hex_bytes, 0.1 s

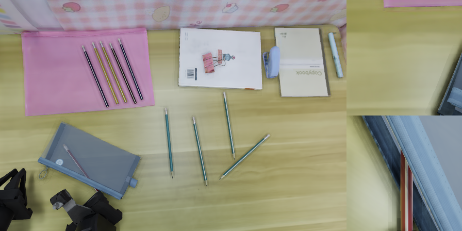R -146 605 -94, -14 86 49, 77 -21 60, 6. L -313 555 -37, -4 65 76, 100 0 4, 14. Camera 624, 6 98 18, 100 -6 0

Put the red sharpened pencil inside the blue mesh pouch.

8057FA7FE800800800FE1800800800800800800DB7
